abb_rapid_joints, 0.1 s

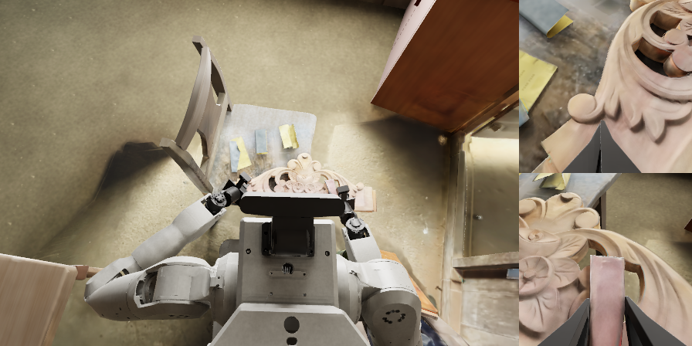R joints 41 -21 1 122 -14 -24 3, 357 -243 39, 80 20 -57, 25 -97 0, 31. L joints -13 49 -34 -120 31 32 -2, 379 116 36, 53 -50 -69, -69 -72 0, 0. Camera 34 50 1290, 31 1 -95, 2 -100 -1
T_ROB_R: MoveAbsJ [40.5,-21.3,0.5,121.8,-13.8,-23.8,3.2], vmax, fine, tool0;
T_ROB_R: g_MoveTo 31.2;
T_ROB_L: MoveAbsJ [-12.9,49.3,-34.1,-119.6,30.9,31.6,-2.4], vmax, fine, tool0;
T_ROB_L: g_MoveTo 0.0;

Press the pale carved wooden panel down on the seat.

T_ROB_R: MoveAbsJ [38.5,-20.5,5.5,123.5,-11.6,-26.4,1.3], vmax, fine, tool0;
T_ROB_R: g_MoveTo 0.0;
T_ROB_L: MoveAbsJ [-12.9,49.2,-34.2,-119.3,31.2,32.5,-2.5], vmax, fine, tool0;
